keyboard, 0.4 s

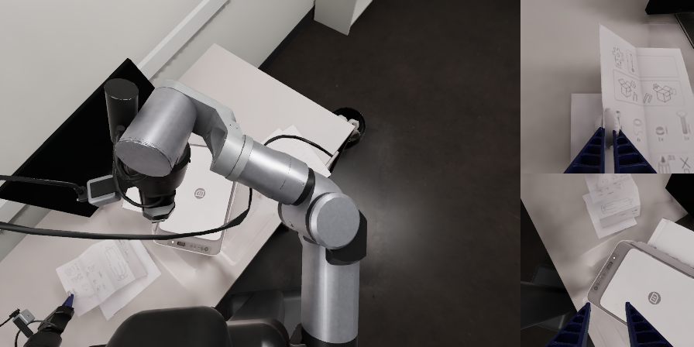R -301 506 95, -55 80 -26, -36 6 93, 35. L -816 903 -157, -33 66 68, 78 -22 59, 9. Camera 1062, -12 95 30, 99 12 0

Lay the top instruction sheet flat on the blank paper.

L> a28 f74 s49 k7 q2 j3 x9
